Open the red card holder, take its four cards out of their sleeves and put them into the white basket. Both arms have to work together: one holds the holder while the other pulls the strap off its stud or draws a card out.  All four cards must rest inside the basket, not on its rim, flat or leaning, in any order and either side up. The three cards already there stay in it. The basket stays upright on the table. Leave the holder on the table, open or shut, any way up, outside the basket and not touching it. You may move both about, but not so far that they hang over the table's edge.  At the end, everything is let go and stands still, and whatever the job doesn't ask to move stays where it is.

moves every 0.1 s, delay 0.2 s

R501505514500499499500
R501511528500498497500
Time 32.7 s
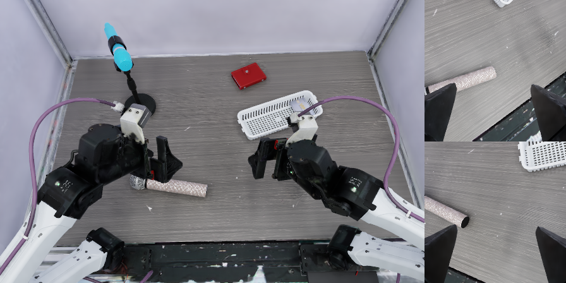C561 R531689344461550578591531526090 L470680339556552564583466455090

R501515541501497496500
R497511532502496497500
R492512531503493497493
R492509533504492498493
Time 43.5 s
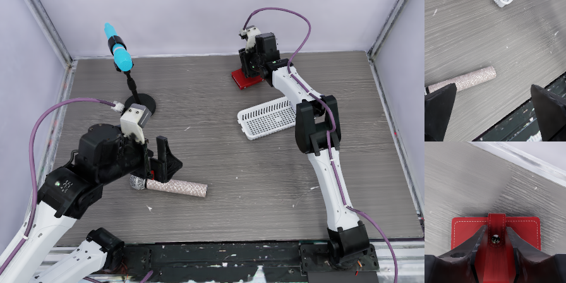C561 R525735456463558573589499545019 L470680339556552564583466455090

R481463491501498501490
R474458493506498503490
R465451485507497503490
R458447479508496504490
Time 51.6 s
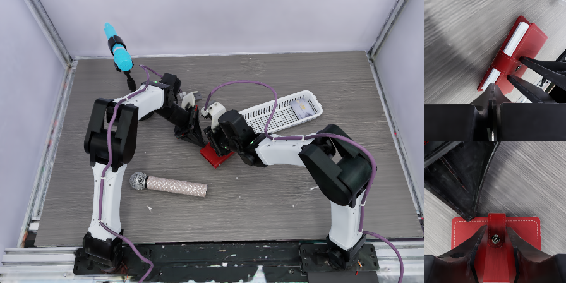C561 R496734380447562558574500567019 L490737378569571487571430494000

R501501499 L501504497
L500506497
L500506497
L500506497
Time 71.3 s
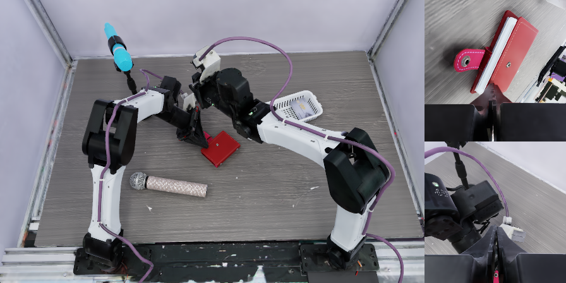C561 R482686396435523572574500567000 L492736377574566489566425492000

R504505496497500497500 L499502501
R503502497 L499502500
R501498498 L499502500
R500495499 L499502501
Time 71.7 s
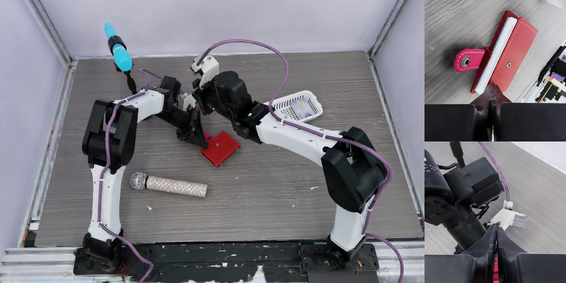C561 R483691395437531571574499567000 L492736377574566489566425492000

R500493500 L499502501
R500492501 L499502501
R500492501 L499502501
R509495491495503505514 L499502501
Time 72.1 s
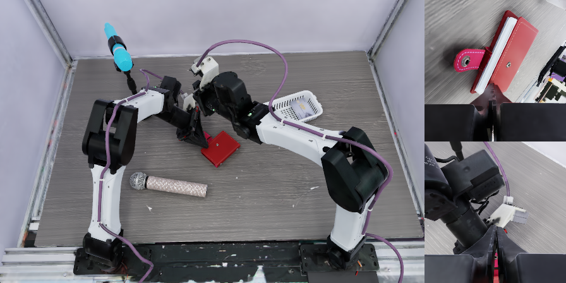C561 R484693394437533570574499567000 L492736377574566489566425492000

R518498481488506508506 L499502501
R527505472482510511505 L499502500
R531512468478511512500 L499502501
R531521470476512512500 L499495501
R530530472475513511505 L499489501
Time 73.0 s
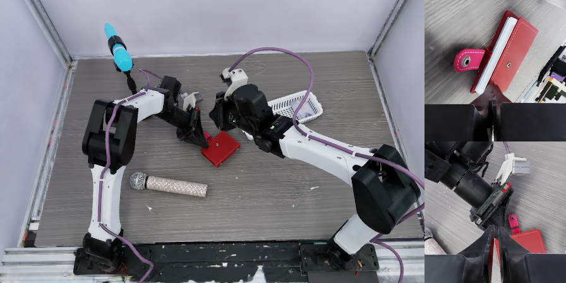C561 R497698380442544569581530549004 L492736377574566488566425492000

R525534472474512513500 L497480505501499499500
R524535472474512513500 L493480508500499497500
R524536471474512512505 L489481512500498497500
R523536471474512512505 L487481515499497495500
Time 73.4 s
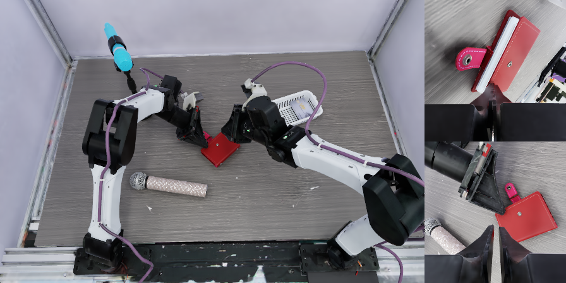C561 R506706373445553565582549530005 L492736377572568488568427492000

R523536471474511512505 L487484516499497491500
R523536471474511513500 L489484515499498488500
R523536471474511513500 L499481510500500486500
R522535470474511513500 L507477507501501486500
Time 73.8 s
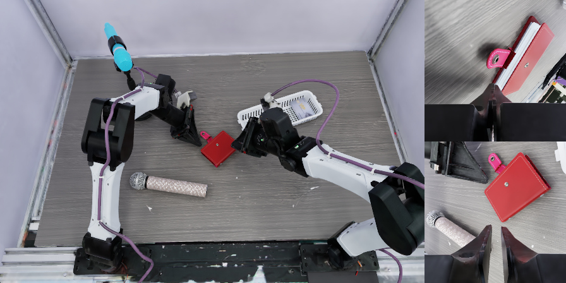C561 R514716366447561558578562507010 L486739381570571489571429495000

R520532471475511513500 L510475505502501488500
R519530471476511514500 L511475505502501489500
R511520479483507511500 L511475505501500489500
R510518481485506510500 L510474504501500489500
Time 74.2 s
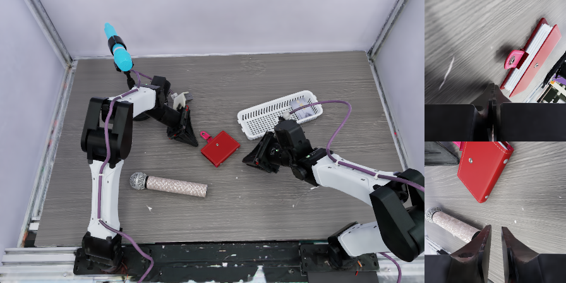C561 R522726357447569549571568481011 L484741382572569489569428496000

R508514484487505510500 L510475504501500489500
R510516483486506509500 L510475504501500489500
R508514486489505507500 L510475504500500490500
R505511487490503506500 L510476504500500490500
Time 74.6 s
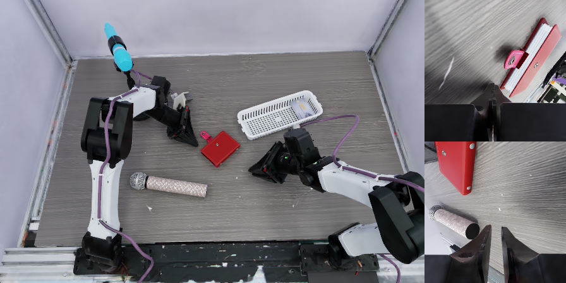C561 R527732352445572543563569465011 L484741382572569489569427496000

R504510488492502506500 L509478503500500491500
R506511488492503505500 L506483501500500493500
R506512488492502505500 L504488499499500495500
R505510489492502504500 L502490499
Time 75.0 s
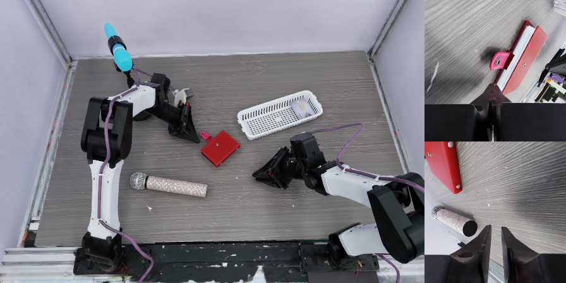C561 R529734349443572539558569456011 L485738383576565490564424494000

R504509490493502504500 L501492499
R504510489493502504500 L500494500
R504512488492501504500 L500495500
R503510490494501503500 L500496500
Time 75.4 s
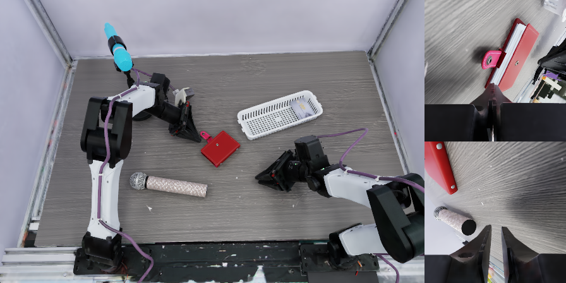C561 R531736348442572538554569451011 L486736383578561489561421495000

R501507492495500502500 L500496501
R500508492496499501500 L500496501
R500508492496499501500 L500498501
R500508493496499501500
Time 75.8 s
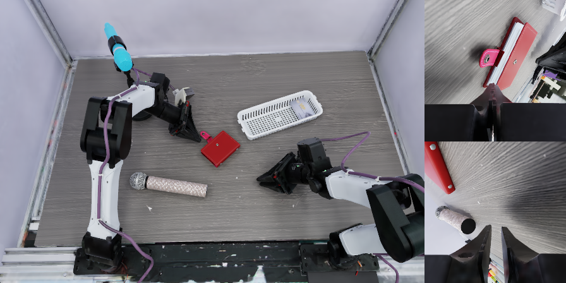C561 R532737347441572537552569449011 L486735383578561489561421495000

R500508493496499500500 L499502500
R500507494496499500500 L499503500
R500505495 L500503500
R500503497 L499502500
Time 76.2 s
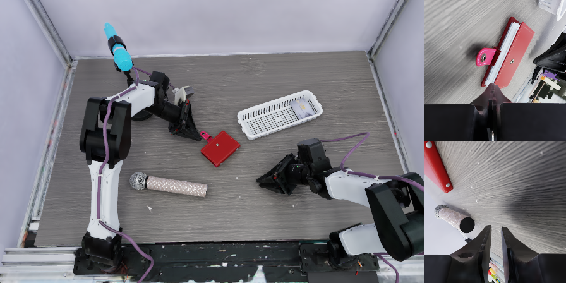C561 R532737346440572535552568448011 L486734383578561489561421495000

R501502498 L500503500
L499502500
L500502500
L500502500
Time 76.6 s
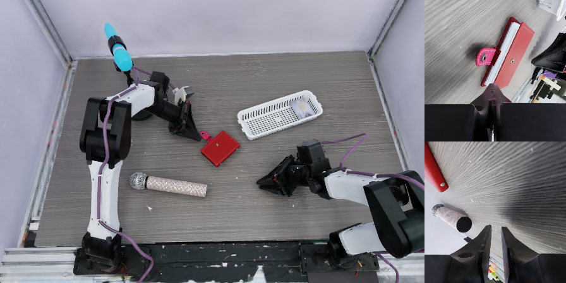C561 R532738345440573534552567447011 L486734383578561489561421495000

L500502500
L501506499
L502509499
L503512498
L503514497
L502515497
L502517495
L502519493
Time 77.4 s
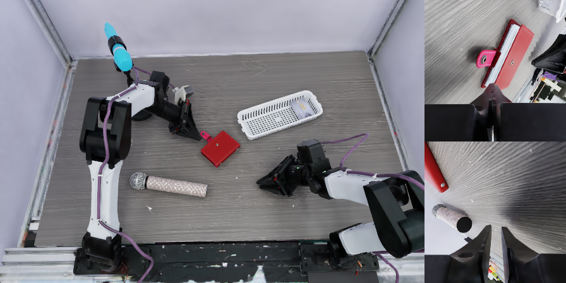C561 R532738345440573534552567447011 L487734384578561490561421494000

L502521491
L503521491
L503519491
L503518492
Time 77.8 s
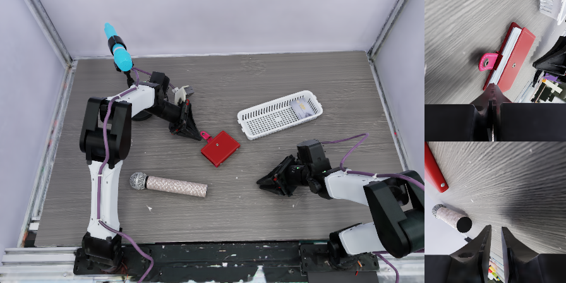C561 R532738345440573534552567447011 L487736384579561492561421494000

L503517491497500501500
L503517491497501501500
L503517490497501501500
L503515491497501501500
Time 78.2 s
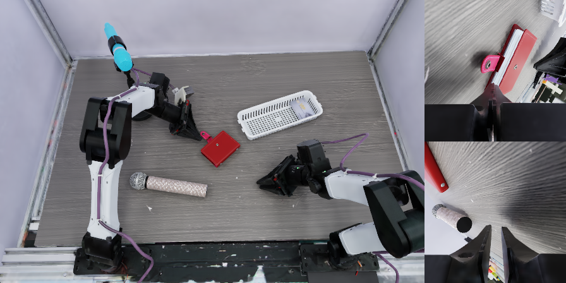C561 R532738345440573534552567447011 L487736384579561492561421494000

L502514492497501501500
L502511494
L500508497
L499506498
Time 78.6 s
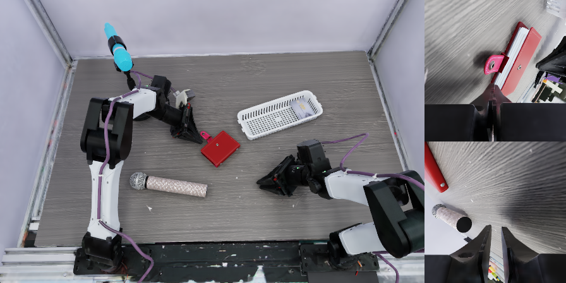C561 R532738345440573534552567447011 L487738382578561491561421495000

L499503499
hold
hold
hold
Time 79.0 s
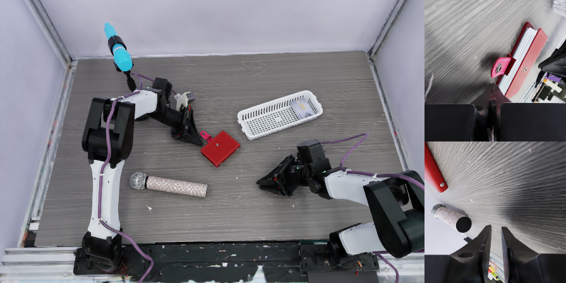C561 R532739345440573533552567447011 L488740382578562490562421496000

hold
L503499498
L506499496
L508498494
L511497492
L513490495501500498500
L514485497502500496500
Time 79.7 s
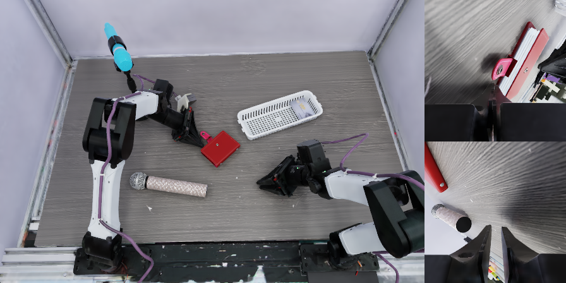C561 R532739345440573533552567447011 L489741381578561489561421498000

L515479499502501496500
L514473500503501495500
L516469498503501494500
L518464497504501493500
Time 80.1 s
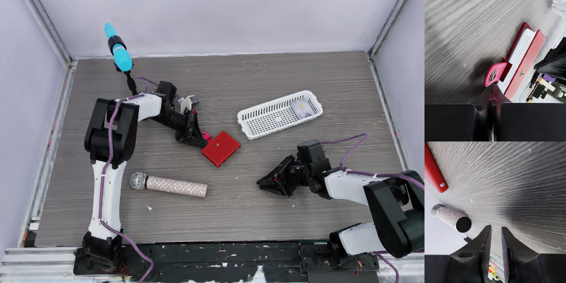C561 R532739345440573533552567447011 L491741379579560488560420500000

L520461496504501492500
L521459494504501492500
L522460494504500491500
L522462492503500491500
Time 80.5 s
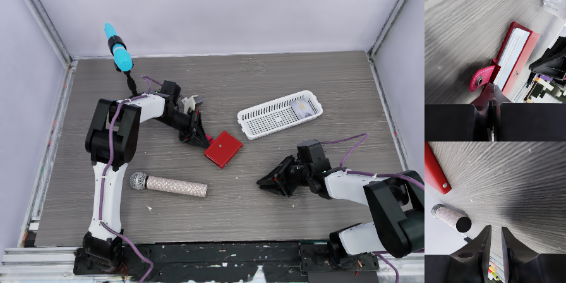C561 R532739345440573533552567447011 L495738378580559488559420500000

L523465491503501491500
L523467491503501490500
L523470490504501490500
L523471489504501491500
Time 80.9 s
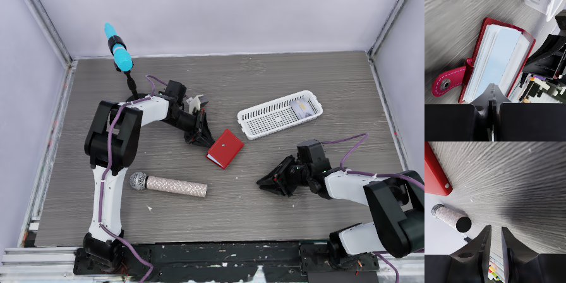C561 R532739345440573533552567447011 L500734375581557488557418500000

L524471491504500491500
L525471492505501491500
L524473492505500492500
L523474492505501492500
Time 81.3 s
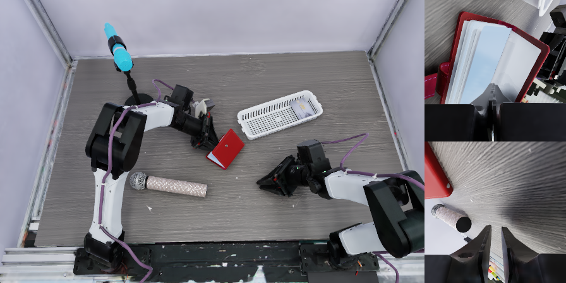C561 R532739345440573533552567447011 L505734371583554487555417502000

L522477491505500493500
L521479491506500494500
L520482490506500495500
L519484492506500495500
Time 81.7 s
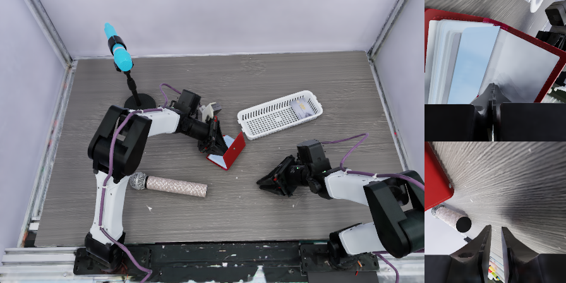C561 R532739345440573533552567447011 L511733367584552487553415502000

L519486494507500495500
L518488494507499496500
L513486499507499496500
L512487500507499496500
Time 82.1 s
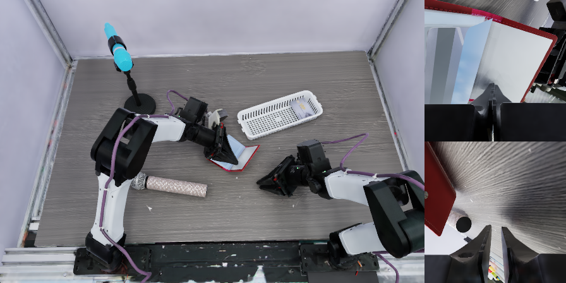C561 R532739345440573533552567447011 L516735362585551486552415502000

L511488501506499496500
L510490500506499497500
L509490500506499497500
L508492500505499498500
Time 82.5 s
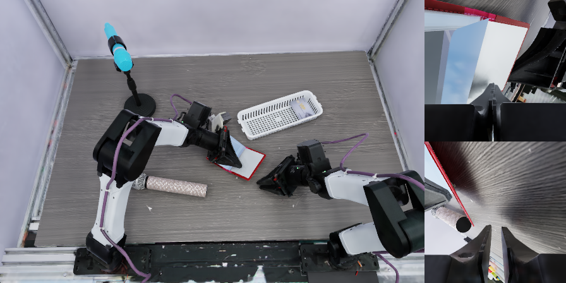C561 R532739345440573533552567447011 L518736360585551487551414501000

L507493500505499498500
L508494499504499498500
L508496498504500498500
L508497497503500498500
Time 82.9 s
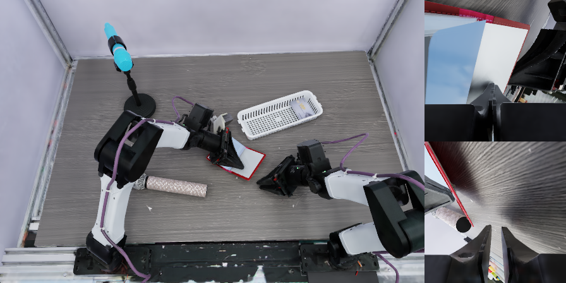C561 R532739345440573533552567447011 L520736359586550488551414500000

L506496498503500499500
L504497500
L502496501
L502496501
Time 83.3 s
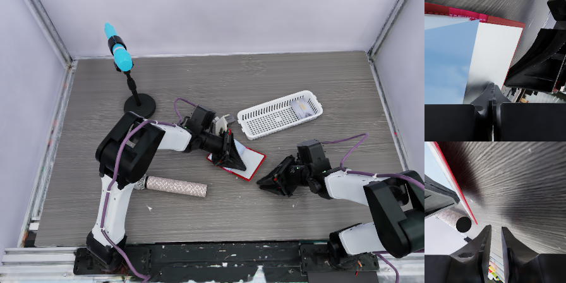C561 R532739345440573533552567447011 L521737358586550488550413499000

L502496501
L502496501
L502496501
L501496501
L501496501
L500496501
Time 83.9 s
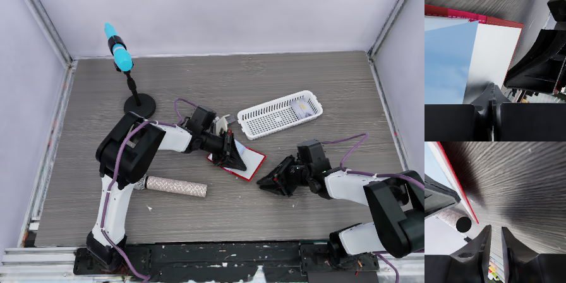C561 R532739345440573533552567447011 L522737358586550489550413498000

L500496501
L500496501
L500496501
R501492502506499503506 L500496501
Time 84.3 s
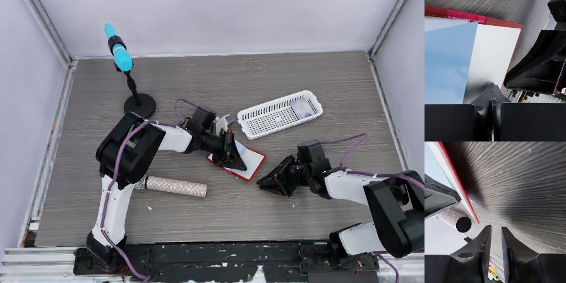C561 R532739345440573533552567447011 L522737358586550489550414498000

R503484504511497506506 L500496501
R505484513515496508510 L500496501
R504487519517494509506 L500497500
R501493520516493508500
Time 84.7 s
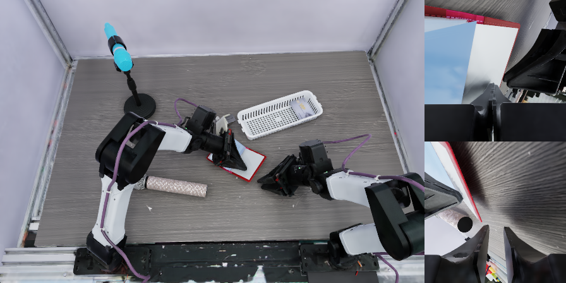C561 R533737346439571536550569449017 L522736358586550490550414497000

R499497517514493508506
R497495514513493507506
R497493513512494507500
R497493511512494506500
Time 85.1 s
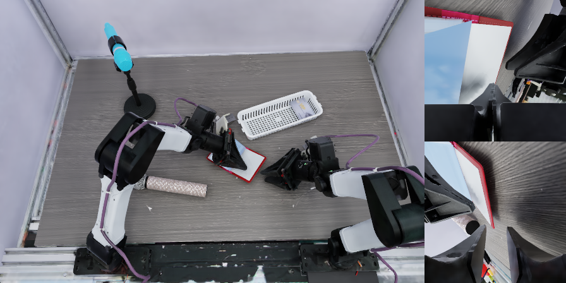C561 R536737352435563542547577457025 L522736358586550490550413497000

R498494510511495505500
R498494510510495505500
R497494507508495504500
R496495505507496503500
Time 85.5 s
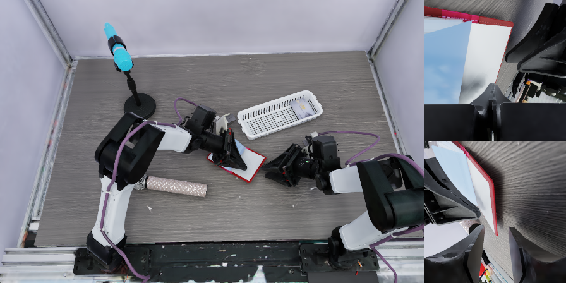C561 R536736355431557545545582464027 L522736358586550490550413497000

R494495504506496503500
R494495504505497503500
R495495503504497502500
R495495502503498502500
